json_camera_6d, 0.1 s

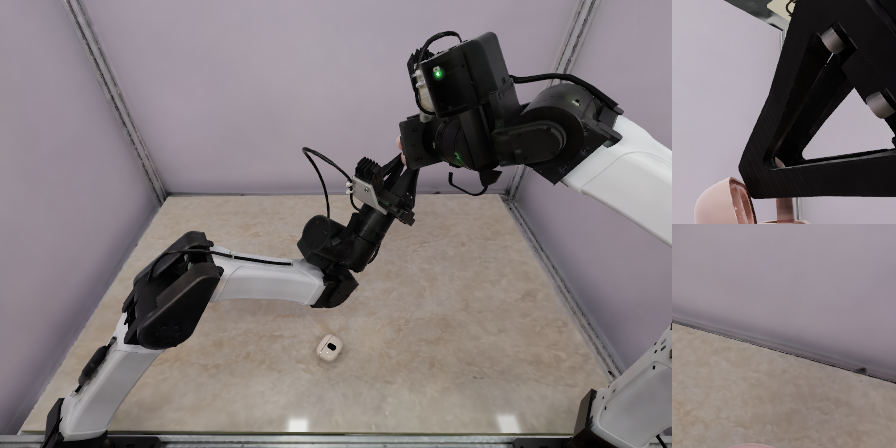R 130 -142 527, -12 -31 94, 96 -27 3, 14. L 118 -101 549, 51 -86 -6, 71 46 -53, 20. Camera 674, -2 -75 -67
{"right": {"position": [0.130, -0.142, 0.527], "rotation": [-0.248, -0.909, -0.335, 0.961, -0.274, 0.035], "gripper": 0.014}, "left": {"position": [0.118, -0.101, 0.549], "rotation": [-0.480, -0.224, -0.848, 0.713, 0.463, -0.526], "gripper": 0.020}}

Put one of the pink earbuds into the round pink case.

{"right": {"position": [0.129, -0.141, 0.528], "rotation": [-0.246, -0.910, -0.334, 0.961, -0.274, 0.038], "gripper": 0.000}, "left": {"position": [0.118, -0.101, 0.549], "rotation": [-0.481, -0.224, -0.848, 0.713, 0.463, -0.527], "gripper": 0.000}}
